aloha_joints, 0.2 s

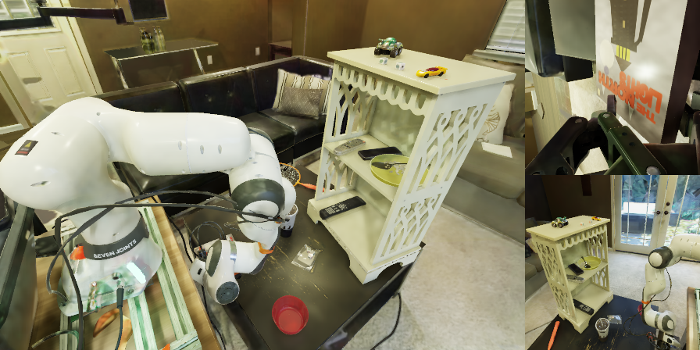R joints -23 93 12 -112 90 141 60, 190 190 14, -1 84 -55, 0 -55 -84, 51. Camera 83 -496 912, 41 70 -59, 86 -51 -2
[-0.401, 1.624, 0.203, -1.953, 1.570, 2.461, 1.039, 0.60]

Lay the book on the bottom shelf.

[-0.380, 1.618, 0.193, -1.956, 1.588, 2.441, 1.037, 0.12]
